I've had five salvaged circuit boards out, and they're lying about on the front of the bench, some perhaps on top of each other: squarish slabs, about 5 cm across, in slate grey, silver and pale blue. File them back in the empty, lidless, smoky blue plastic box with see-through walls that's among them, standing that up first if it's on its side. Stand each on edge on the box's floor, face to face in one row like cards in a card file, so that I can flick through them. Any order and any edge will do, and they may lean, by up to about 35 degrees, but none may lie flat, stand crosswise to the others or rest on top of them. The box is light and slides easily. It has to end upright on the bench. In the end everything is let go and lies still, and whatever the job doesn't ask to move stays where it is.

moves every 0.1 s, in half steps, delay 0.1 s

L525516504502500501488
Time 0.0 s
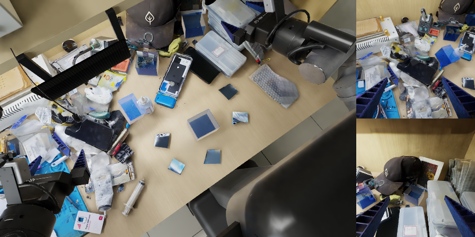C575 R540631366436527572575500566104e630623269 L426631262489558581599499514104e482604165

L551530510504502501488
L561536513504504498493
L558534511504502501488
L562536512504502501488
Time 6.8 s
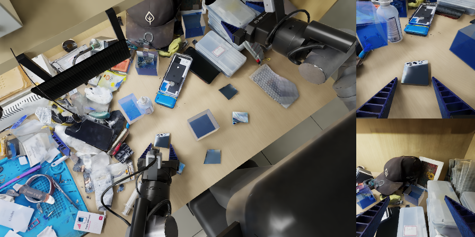C575 R540631366436527572575500566104e630623269 L483682275504546589600500495067e479601165

L500500500
L500500500
hold
hold
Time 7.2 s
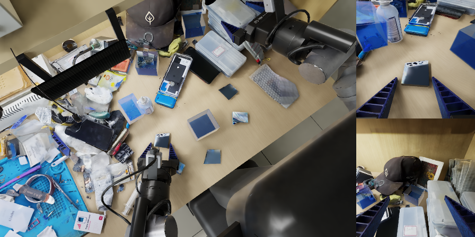C575 R540631366436527572575500566104e630623269 L483682275504546589600500495067e478602166

L500500500500500500469
L500500500500500500469
L500500500500500500482
L500500500500500500488
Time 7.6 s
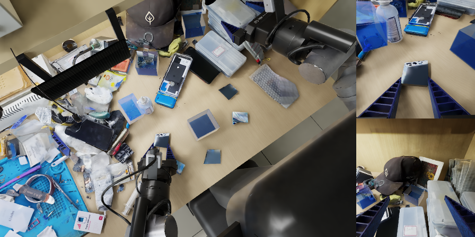C575 R540631366436527572575500566104e630623269 L483682275504546589600500495049e480602165

L500500500500500500488
L500500500500500500488
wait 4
L510472510493498499490
L508460509489498501490
L506432515487496500490
L500448510488498503490
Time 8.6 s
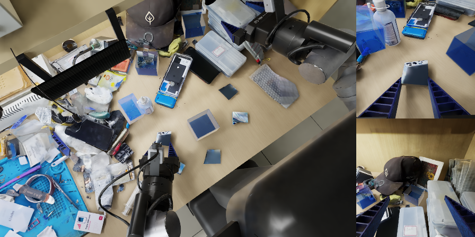C575 R540631366436527572575500566104e630623269 L486677276504553585600500495049e490605163

L507442526473494502490
L524450537452494502490
L529428557443490503490e521612653
L528422558435488504490e464610715
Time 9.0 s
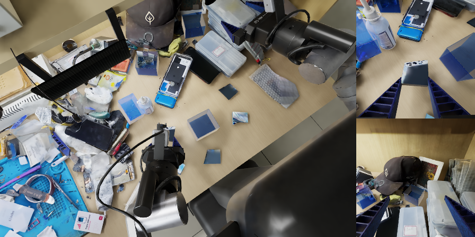C575 R540631366436527572575500566104e630623269 L489670280503570572600499496049e503614170

L543422552432484502490e442590761
L554420548428478504490e273488800
L571430533428470501490e223396816
L559448506421464509490e251324823
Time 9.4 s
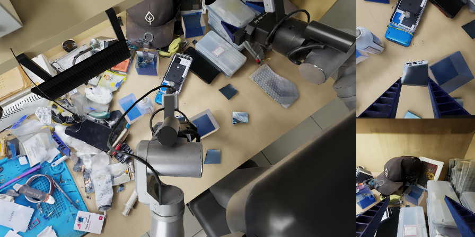C575 R540631366436527572575500566104e630623269 L500662289507588547600490503049e491624201

L546468481416450515490e334316800
L538478466414440518490e411328764
L540484463416434515490e476364712
L551486469424436508490e521408656
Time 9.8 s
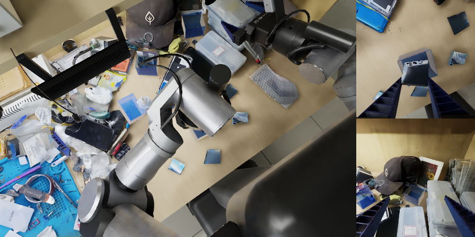C575 R540631366436527572575500566104e630623269 L516658288509599512596488524049e469610236

L536490488458462505490e526454582
L509498502490490502490
hold
hold
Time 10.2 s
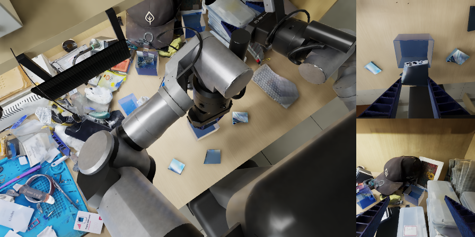C575 R540631366436527572575500566104e630623269 L522657285506599488588500547049e471600253

hold
L500520500
L500540500
L498550496
L501550496e489486501
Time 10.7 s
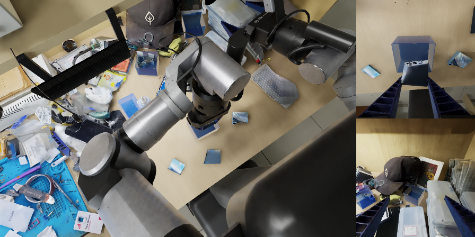C575 R540631366436527572575500566104e630623269 L522662286506599489588500547049e471601252

L501550496e487480507
L494548498
L499532494
L506514489
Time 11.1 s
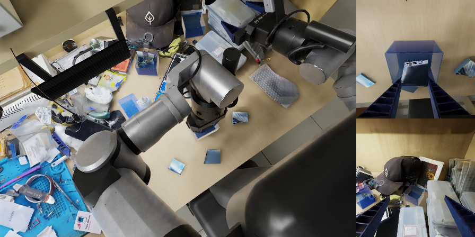C575 R540631366436527572575500566104e630623269 L522671285506599488588500547049e469599252

L508506491e492482509
L508504491e490478512
hold
hold
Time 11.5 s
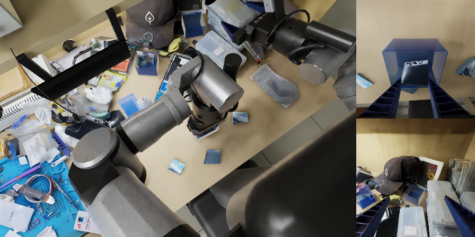C575 R540631366436527572575500566104e630623269 L523673283506599488588500547049e468598253

hold
hold
L503498500500500500514
L501498498500500500505
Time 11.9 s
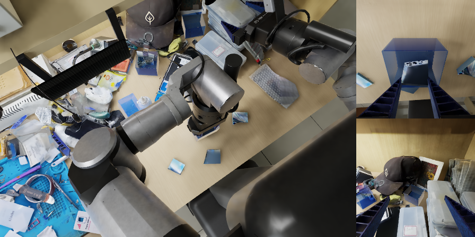C575 R540631366436527572575500566104e630623269 L523673283506599488588500547050e468597253

L500498500
L500498500e495484509
L500486500e493476512
L496474502
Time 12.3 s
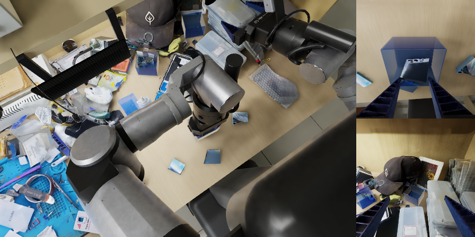C575 R540631366436527572575500566104e630623269 L523672283507599488588500547054e468596254

L500458500
L500446503
L502464504
L502488504e497482507
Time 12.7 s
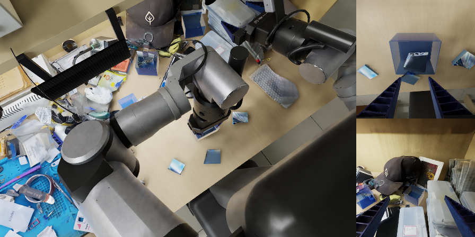C575 R540631366436527572575500566104e630623269 L523664283506599488588500547054e466592255

Le498488506
hold
hold
hold
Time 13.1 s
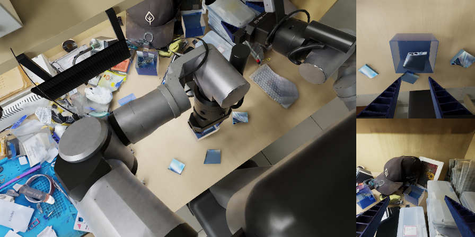C575 R540631366436527572575500566104e630623269 L523663283506599488588500547054e465590256

L479498494507524503500
L458498489515550507500
L449498487518558507505
L452498487517558504505
L453498485520556501506
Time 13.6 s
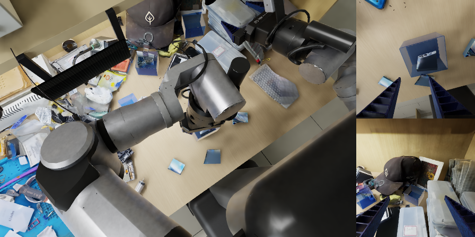C575 R540631366436527572575500566104e630623269 L515663282500600498599500515056e460586251

L454500481523556500500
L457502471528552497505
L462504462533548491500
L469506447540536486500
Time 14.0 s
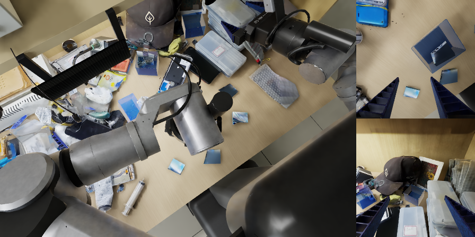C575 R540631366436527572575500566104e630623269 L504663279503598518597501476062e449580235

L476508434545528482500
L487512420547520476500
L489514417548512475500
L489522412547510473500
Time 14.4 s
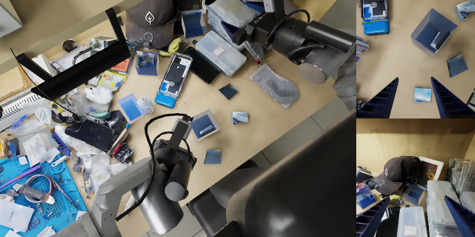C575 R540631366436527572575500566104e630623269 L499663269521584550591502458063e443571200

L484526411549512470500e594508306
L486562412543514475500e634572305
L478598403538512479500e669618318
L463596399522506489500e645590357
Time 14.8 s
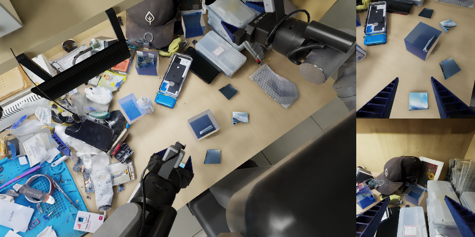C575 R540631366436527572575500566104e630623269 L501665266538561570588501452063e452573177

L452584400e602544408
L467542445493494502500
L493500499
L499498502
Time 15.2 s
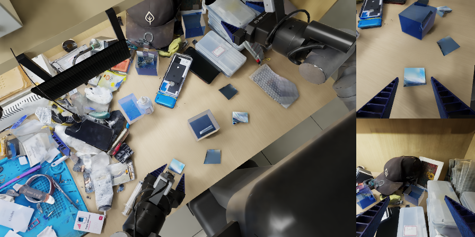C575 R540631366436527572575500566104e630623269 L496677253540557572587501451063e468583162

hold
hold
L499504502
L500508503
L502510501
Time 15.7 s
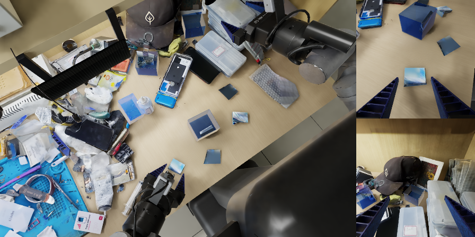C575 R540631366436527572575500566104e630623269 L496677253540557572587501451063e468584162

L503508500498498499500
L503508500
L503510500
L503512500
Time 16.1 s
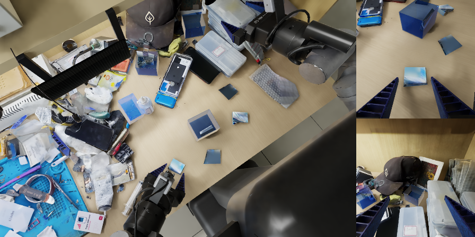C575 R540631366436527572575500566104e630623269 L496678254539557572588500452063e468585162

L503508500
L503508500
L503510500
L503512500
